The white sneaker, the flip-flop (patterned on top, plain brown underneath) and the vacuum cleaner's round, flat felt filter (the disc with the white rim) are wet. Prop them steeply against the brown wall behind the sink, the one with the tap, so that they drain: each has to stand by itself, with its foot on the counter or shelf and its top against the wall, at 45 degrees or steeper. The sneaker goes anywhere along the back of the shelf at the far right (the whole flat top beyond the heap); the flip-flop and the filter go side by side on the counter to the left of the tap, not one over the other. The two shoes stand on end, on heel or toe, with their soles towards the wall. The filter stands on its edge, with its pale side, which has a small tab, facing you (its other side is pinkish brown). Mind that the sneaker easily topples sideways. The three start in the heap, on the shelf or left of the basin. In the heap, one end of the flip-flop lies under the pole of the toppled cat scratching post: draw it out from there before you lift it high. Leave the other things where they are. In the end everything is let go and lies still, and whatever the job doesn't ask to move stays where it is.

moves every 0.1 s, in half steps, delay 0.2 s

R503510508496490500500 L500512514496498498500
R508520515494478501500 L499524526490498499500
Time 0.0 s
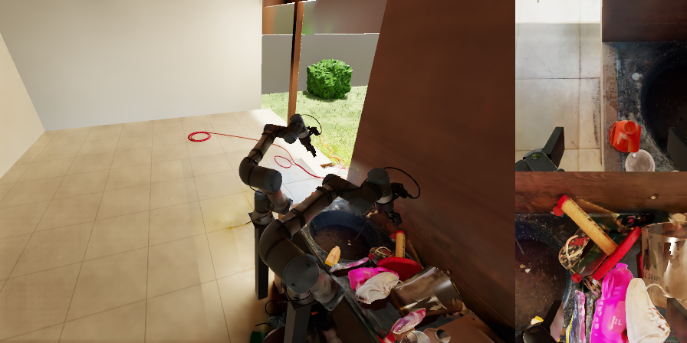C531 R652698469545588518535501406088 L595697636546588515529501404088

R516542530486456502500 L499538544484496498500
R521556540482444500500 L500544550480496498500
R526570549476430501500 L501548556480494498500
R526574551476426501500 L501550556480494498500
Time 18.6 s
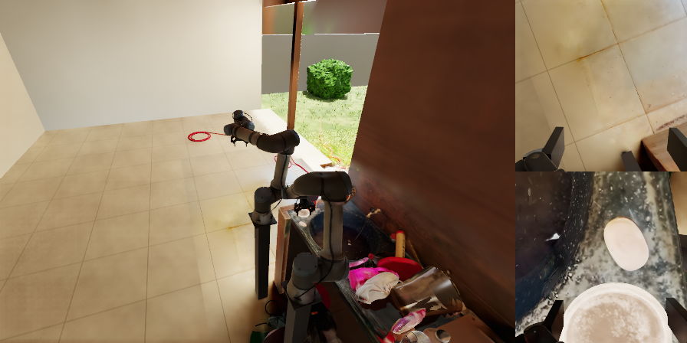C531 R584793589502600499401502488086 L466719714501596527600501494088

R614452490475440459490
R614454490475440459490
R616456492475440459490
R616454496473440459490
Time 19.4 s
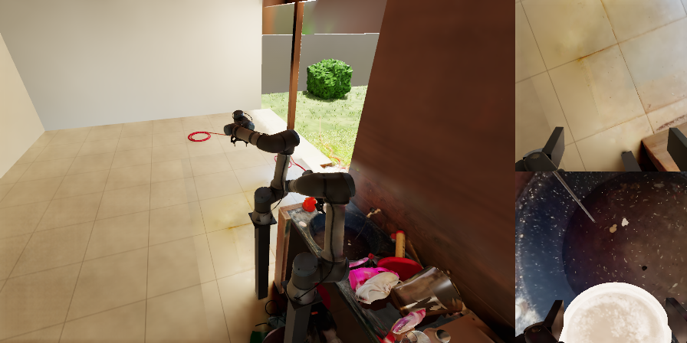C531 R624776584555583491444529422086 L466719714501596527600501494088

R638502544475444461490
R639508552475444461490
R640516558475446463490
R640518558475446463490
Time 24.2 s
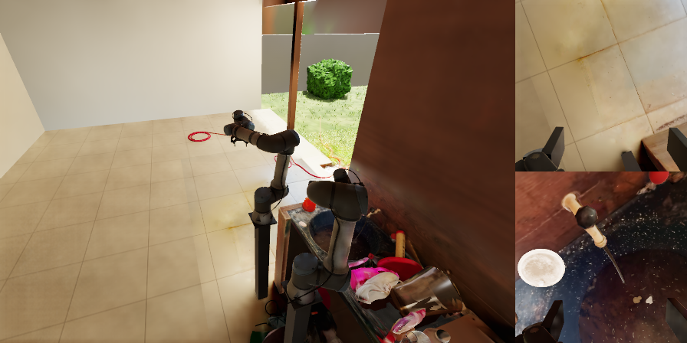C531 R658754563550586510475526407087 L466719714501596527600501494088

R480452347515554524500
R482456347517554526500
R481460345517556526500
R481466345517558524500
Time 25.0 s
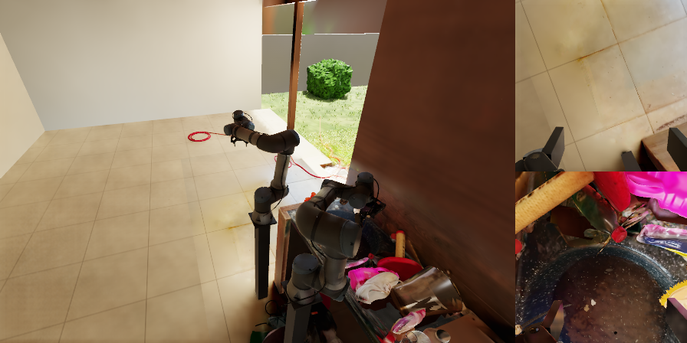C531 R651739506524597502414522454087 L466719714501596527600501494088

R483494341518576518500
R485504343518578516500
R485508341518582514500
R485516343516584514500
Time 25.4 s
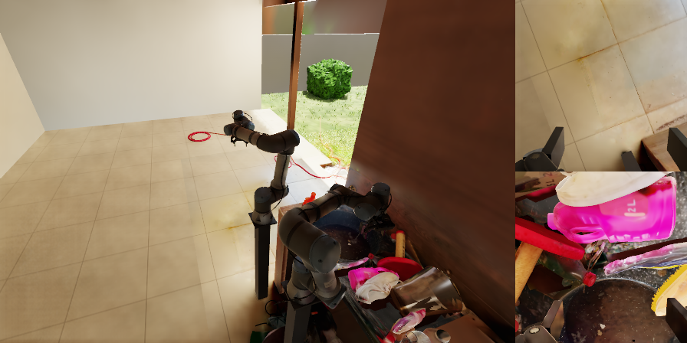C531 R648737477513599505401513501087 L466719714501596527600501494088

R485518343516586514500
R488524346516588514500
R488528346516588512500
R490526362513580510500
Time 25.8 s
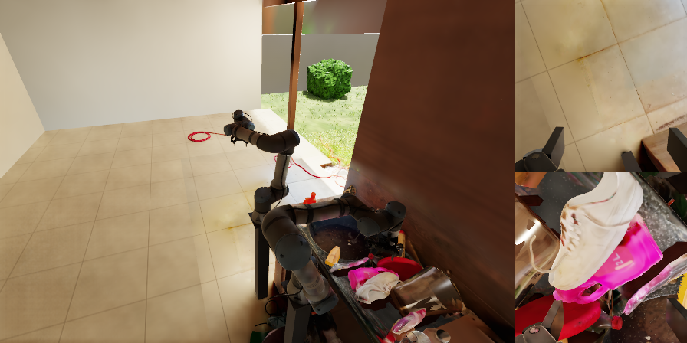C531 R646740448508599509415502553087 L466719714501596527600501494088

R489524374511572509500
R493516410509552507500
R496510436506538503500
R501502472502518502500
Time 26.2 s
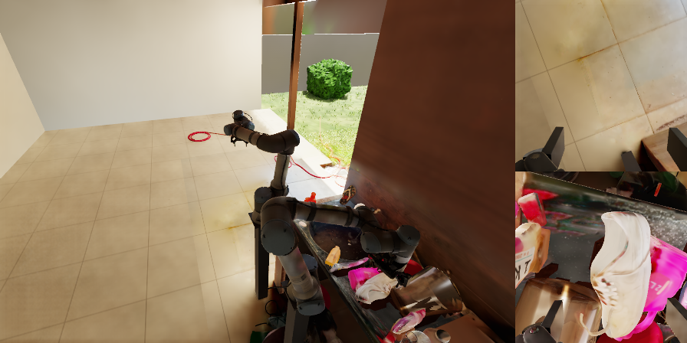C531 R643745424507599514451491586087 L466719714501596527600501494088

R501500488500508500500
hold
hold
hold
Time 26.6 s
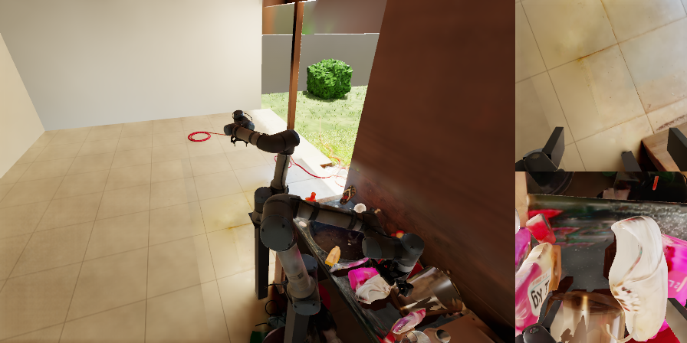C531 R643746418507599515462489592087 L466719714501596527600501494088

R499510508508498501489
R496522515517498504489
R491546525531496508490
R488560532540494511500
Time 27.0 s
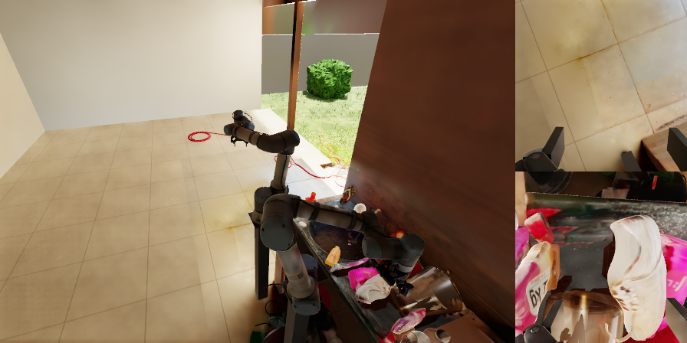C531 R643747419507598517461487591082 L466719714501596527600501494088

R486572536546492511500
R486574536546492511500
R489574527540494511500
R492570519535496510500
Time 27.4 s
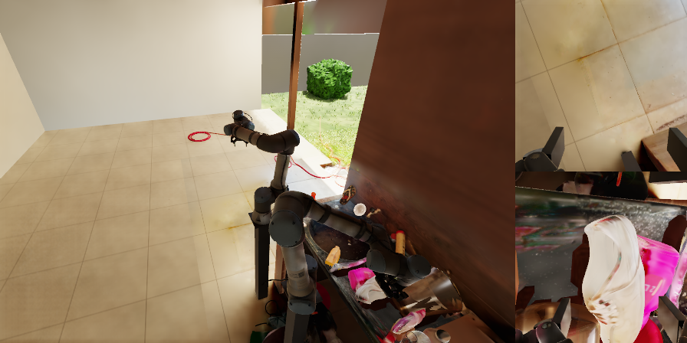C531 R641758424500591541459462583077 L466719714501596527600501494088

R493556511527496507500
R497542506521498506500
R498522502510498503500
R500510500
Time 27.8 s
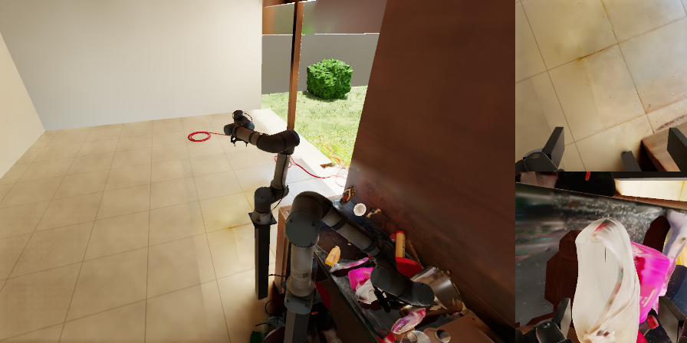C531 R640769428493580559459444572077 L466719714501596527600501494088

hold
hold
hold
R499514510504500502500
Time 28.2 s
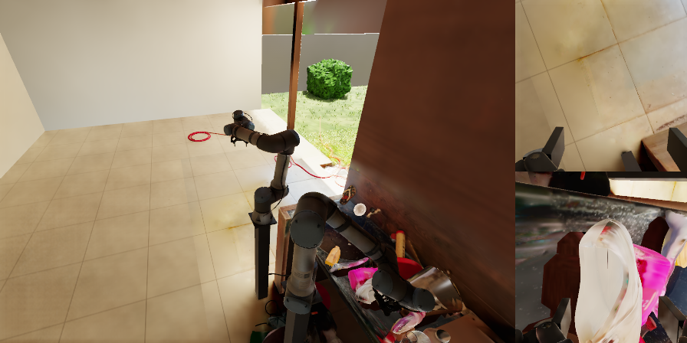C531 R640771428492578562460441570077 L466719714501596527600501494088

R500530518511500505500
R497544527515498506500
R497544529515498506500
R495536527513498505500
R495528525511498505500
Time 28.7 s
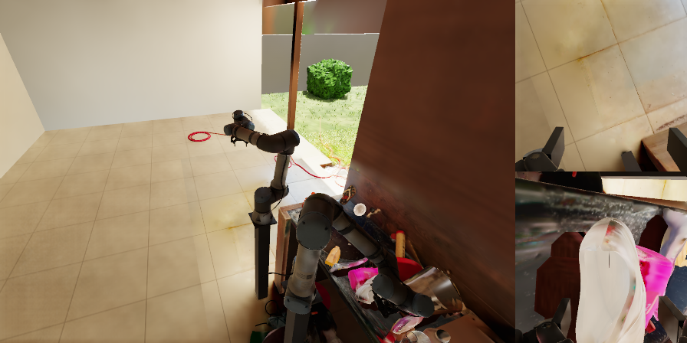C531 R640777431490574566461436566077 L466719714501596527600501494088

R496516515506500501500
R499508508
hold
hold
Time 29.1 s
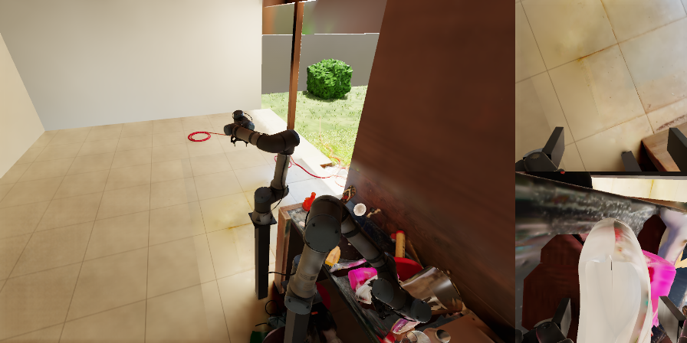C531 R639781435489570571462431562077 L466719714501596527600501494088

hold
R498500500500498500460
R498500500500498500460
R498500498500500500460
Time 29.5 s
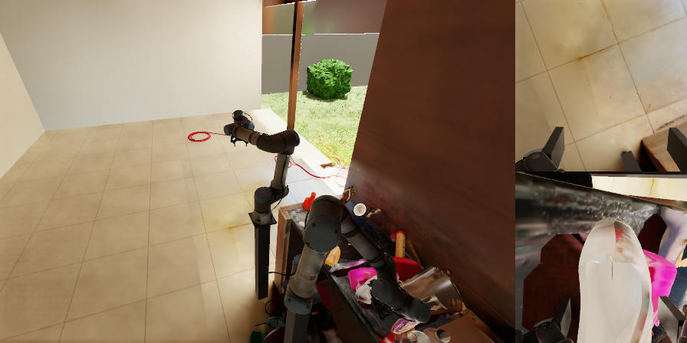C531 R639781435489570571462431562076 L466719714501596527600501494088

R500498500500500500460
R502498498500500500460
R500500500500500500460
R500500500500500500460
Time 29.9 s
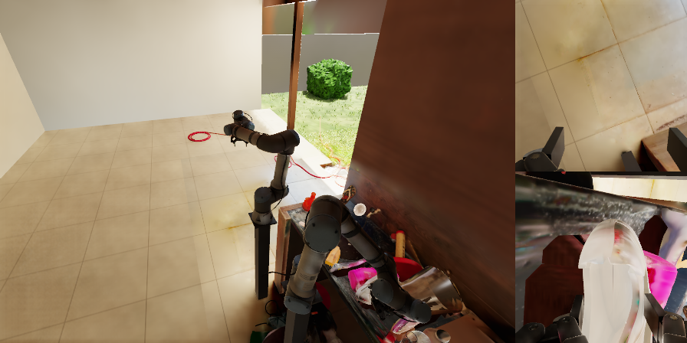C531 R639781434488570570462432562055 L466719714501596527600501494088

R500500500500500500460
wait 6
R500496498500498500490
R502494496500494500490
R503490492500492500490
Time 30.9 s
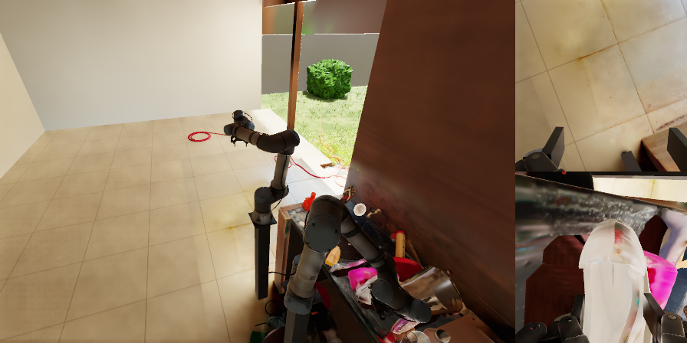C531 R639781434488570570462432562053 L466719714501596527600501494088

R505490489500492500460
R503480492500494500460
R502470496500496500461
R500450500496498498462
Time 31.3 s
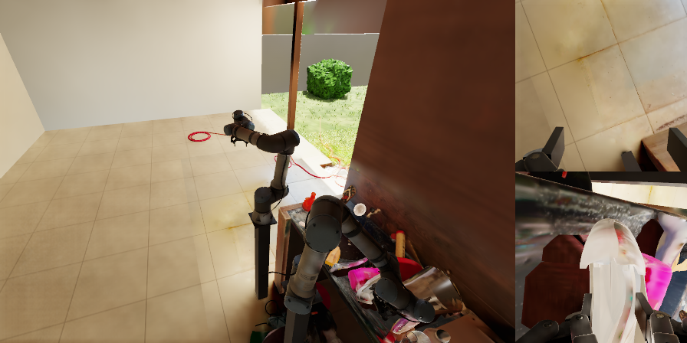C531 R639779433485570570460431560039 L466719714501596527600501494088

R500436504494500497464
R501416510485502494465
R502404514477504491466
R502398516473506489466
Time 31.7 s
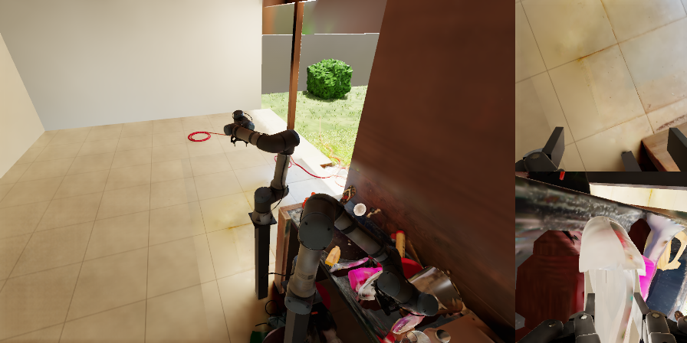C531 R639770434485572568459433562034 L466719714501596527600501494088

R500402514475506489490
R501426512481504492490
R501446508485502494490
R500476504494500499490
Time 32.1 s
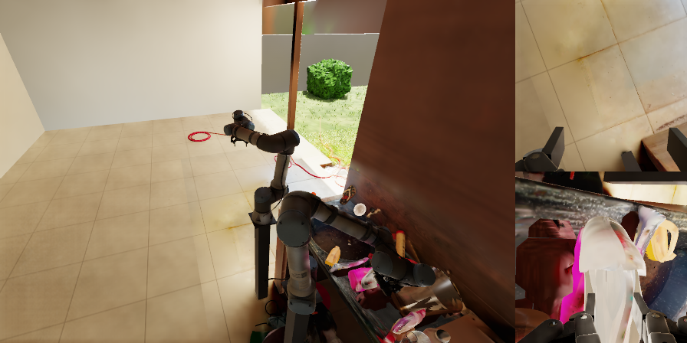C531 R639753436492582556457446572034 L466719714501596527600501494088

R500488500
hold
hold
hold
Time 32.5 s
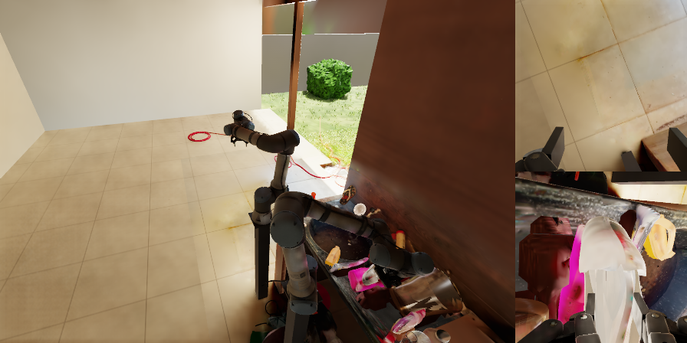C531 R639748437493585553457450575034 L466719714501596527600501494088

R509486495495492495490
R517472488491482489490
R536444478482462480490
R547426470477450475490
R564414462474436469490
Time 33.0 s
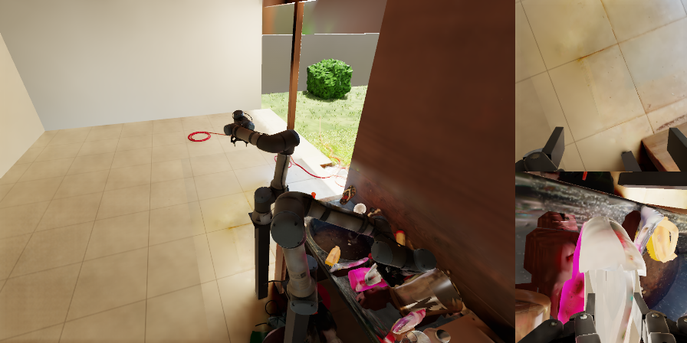C531 R641745436493587549449455573034 L466719714501596527600501494088

R567416458474430467490
R575424453474424467490
R575432453476424469490
R579446450481422472490
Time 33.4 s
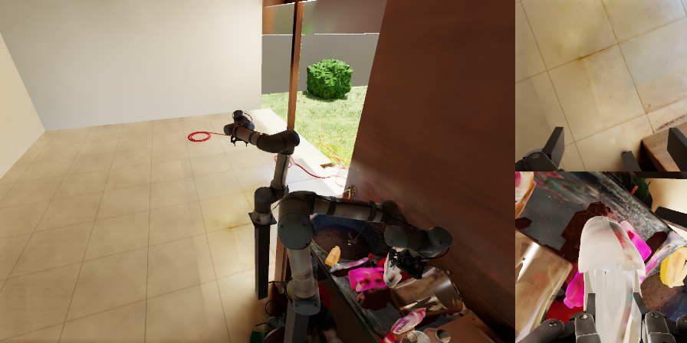C531 R652730429495595532417478551033 L466719714501596527600501494088

R579452450483420474490
R582464448485420478490
R582470446485420478490
R584480444488418481490
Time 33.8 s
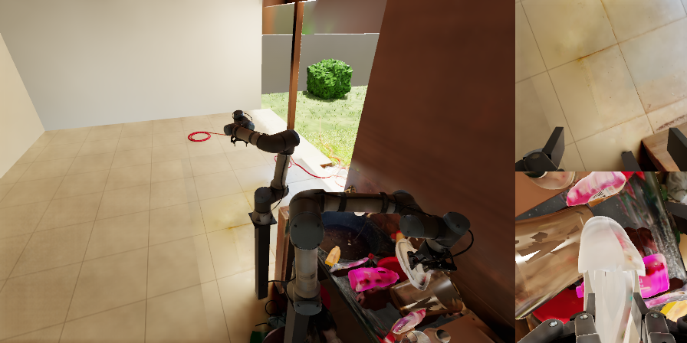C531 R667720420500598518400499506033 L466719714501596527600501494088

R582486446488416481490
R582494446488416483490
R578498448488418483490
R579504450488418485490
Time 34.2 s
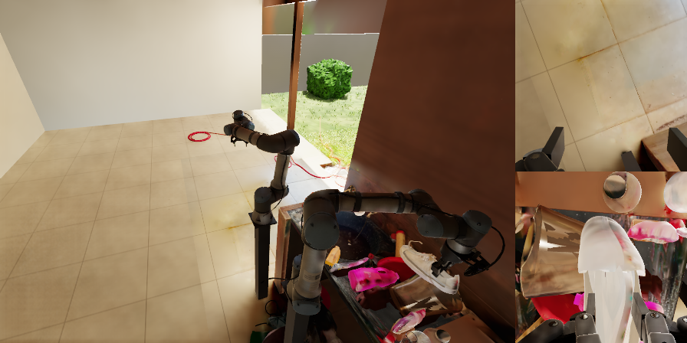C531 R684716409505599511415510448033 L466719714501596527600501494088

R577506453488418485490
R575514455486416486490
R571516457486416486490
R570524459486416486490
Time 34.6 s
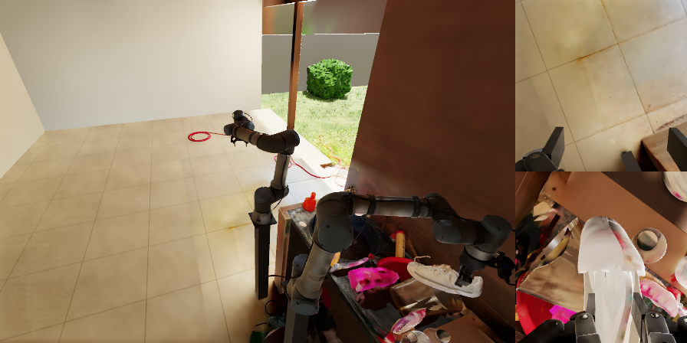C531 R696717401509599508448512415033 L466719714501596527600501494088

R568526460486416488490
R562530464488422487490
R557528469489430489490
R542522477491450491490
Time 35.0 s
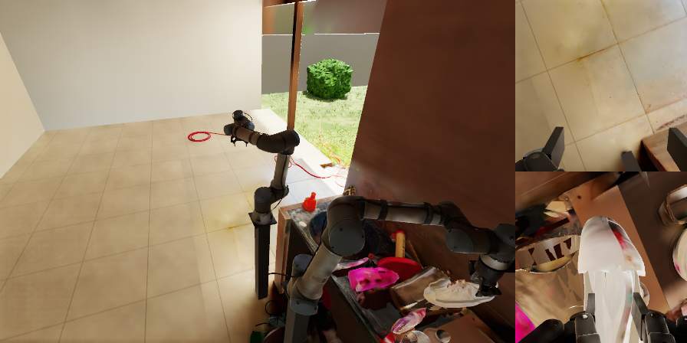C531 R709721394514599506499506400033 L466719714501596527600501494088

R530516484493464495490
R513506492498482498490
R507502495500492500490
hold
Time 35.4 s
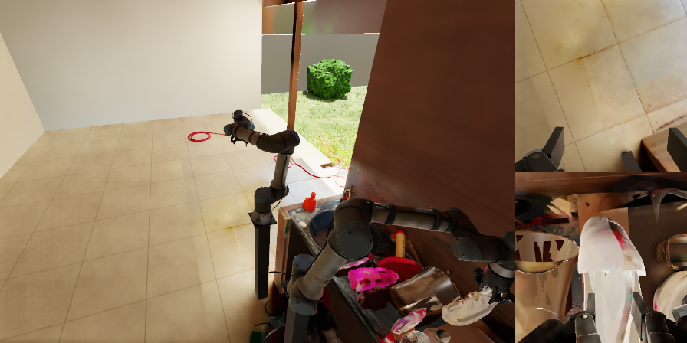C531 R716725390517598506532500405033 L466719714501596527600501494088

hold
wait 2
R510512501501500490490
R523522503502498480490
R539538507504496465490
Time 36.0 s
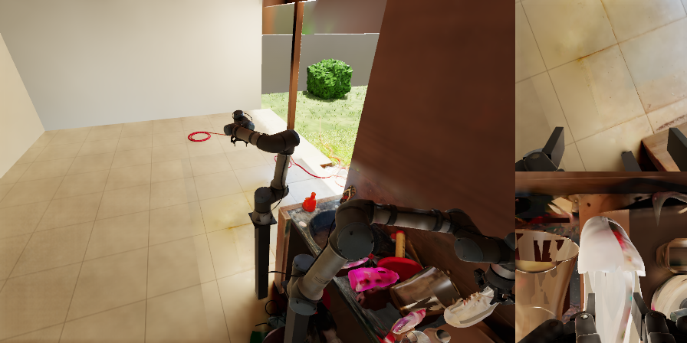C531 R717725390518598506532500405033 L466719714501596527600501494088

R551542508505496457490
R555550507506496451490
R555548507508494449490
R555548507508494449490
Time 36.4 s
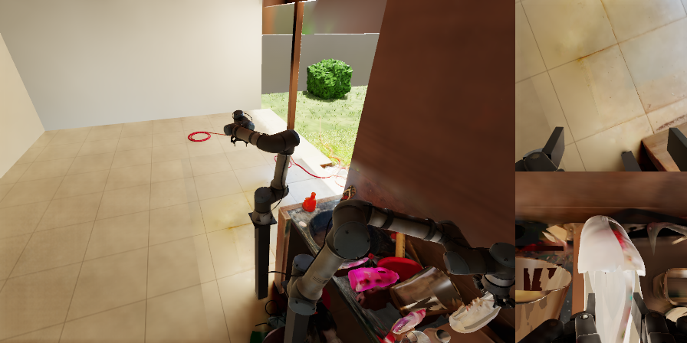C531 R724732391539592509533495406033 L466719714501596527600501494088

R557552507506494451490
R556556509507496455490
R556560509507496457490
R545558509506496467490
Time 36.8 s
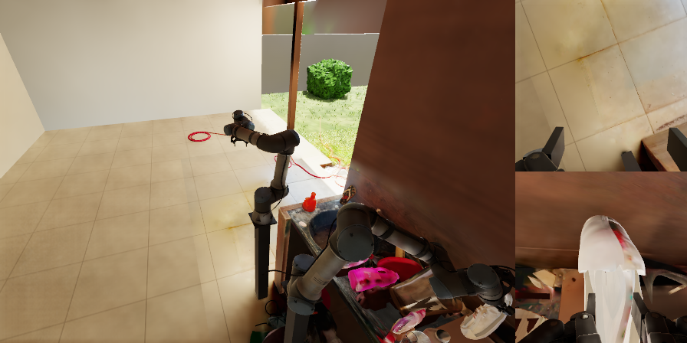C531 R735741392565574515534488407033 L466719714501596527600501494088

R537554508503498477490
R525544507501500490490
R521540508
R517534506
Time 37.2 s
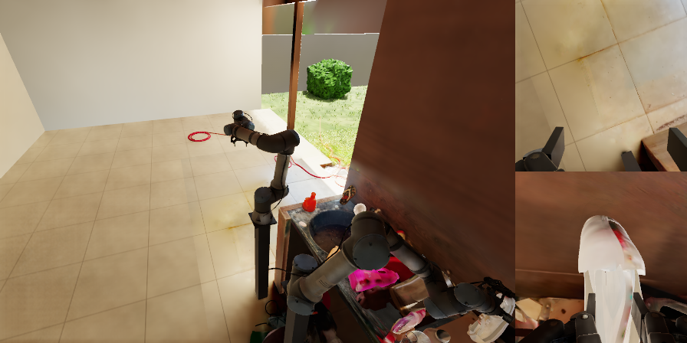C531 R743750393578560518533485407033 L466719714501596527600501494088

R517532506
R515528506
R513528507
R508516503
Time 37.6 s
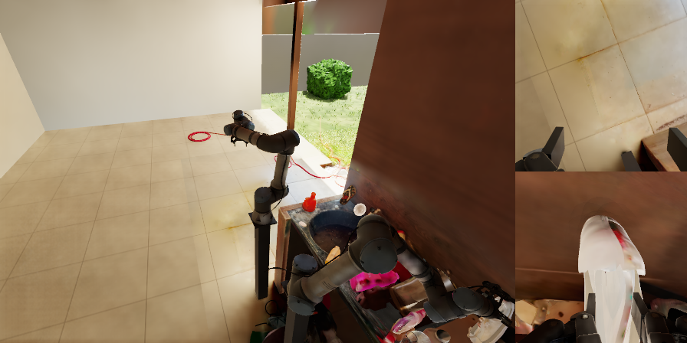C531 R746757394579559518533484407033 L466719714501596527600501494088

R504506502
hold
hold
hold
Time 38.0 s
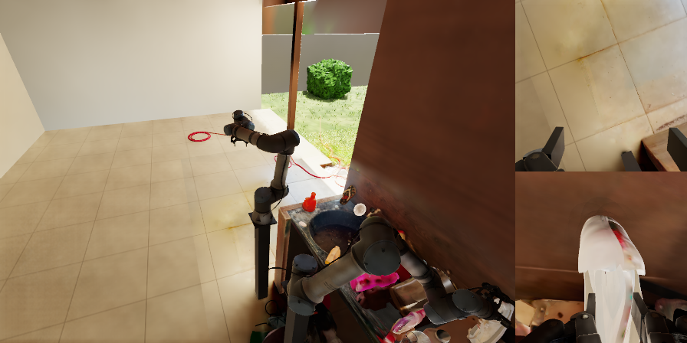C531 R747760395579559518533484407033 L466719714501596527600501494088

R500500502500500500540
R500500500500500500540
R500500500500500500540
R500500500500500500540
R500500500500500500532
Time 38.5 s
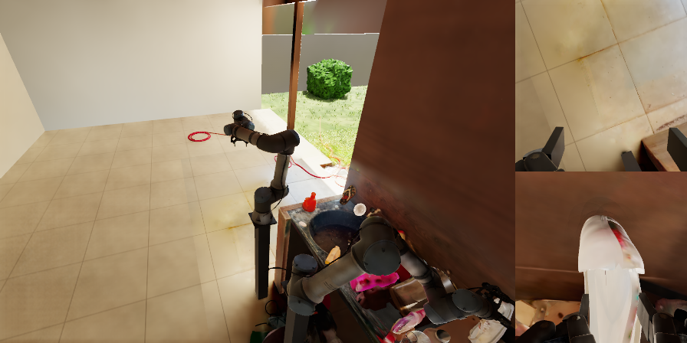C531 R748760395579559518533484407049 L466719714501596527600501494088

R500502500500500500519
R500502500500500500506
hold
R486492498
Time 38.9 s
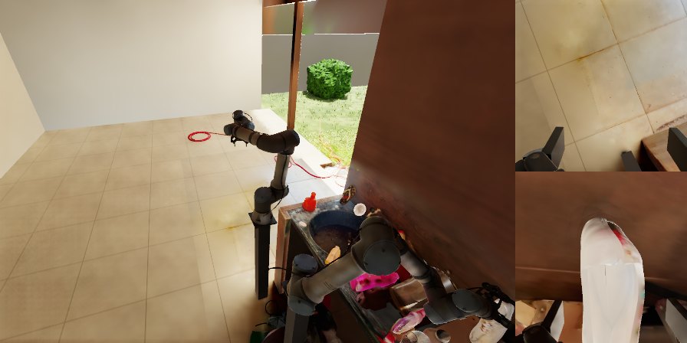C531 R748760395579559518533484407087 L466719714501596527600501494088

R473482495
R459468491
R454462489
R440446485
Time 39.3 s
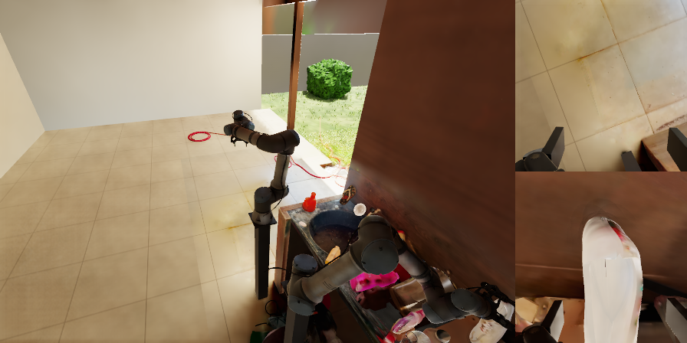C531 R744757394579559518533484407087 L466719714501596527600501494088

R430434484
R423422483
R428422484
R444438487
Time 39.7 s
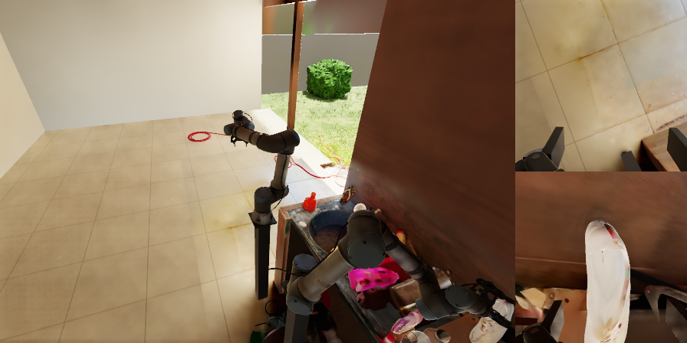C531 R734748392579559518533484407087 L466719714501596527600501494088

R461454491
R481480496
R492490499
hold
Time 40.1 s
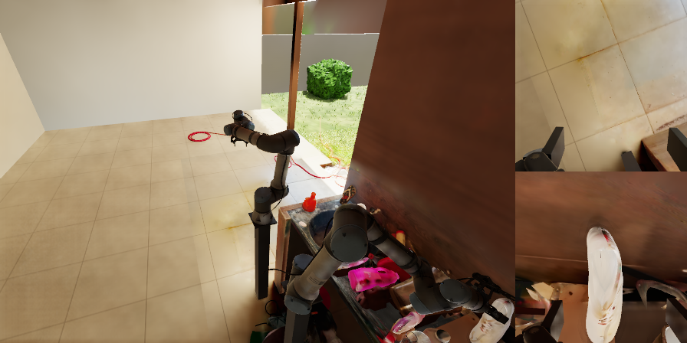C531 R724738390579559518533484407087 L466719714501596527600501494088

hold
hold
hold
hold
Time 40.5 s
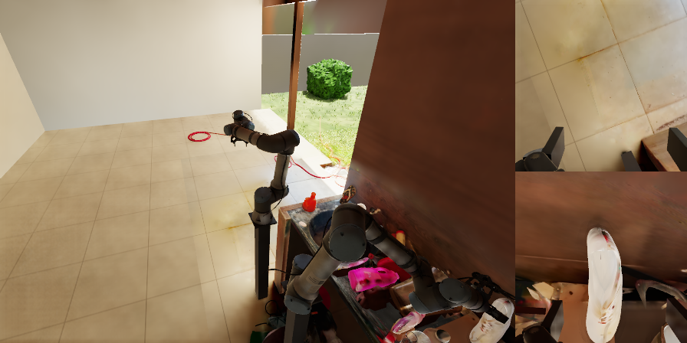C531 R724737390579559518533484407087 L466719714501596527600501494088

hold
hold
hold
hold
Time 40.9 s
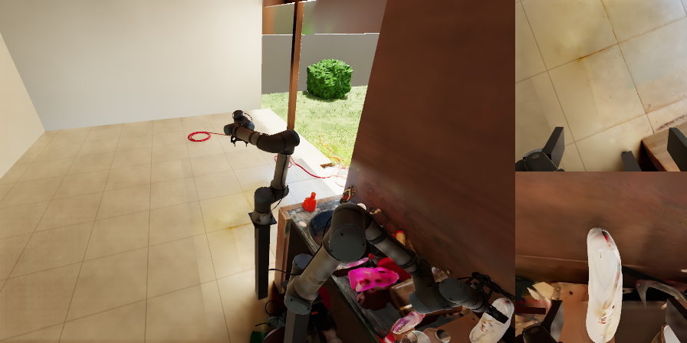C531 R724737390579559518533484407087 L466719714501596527600501494088

hold
hold
hold
hold
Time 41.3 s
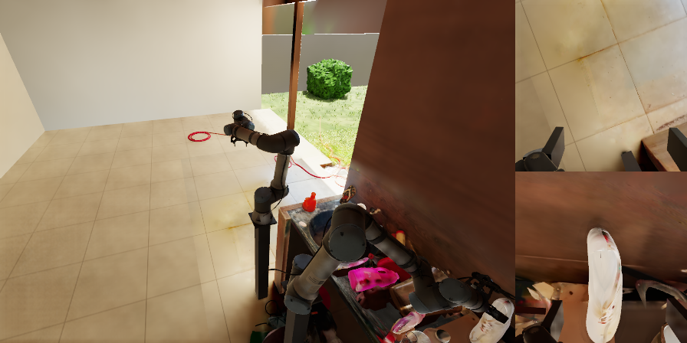C531 R724737390579559518533484407087 L466719714501596527600501494088

done
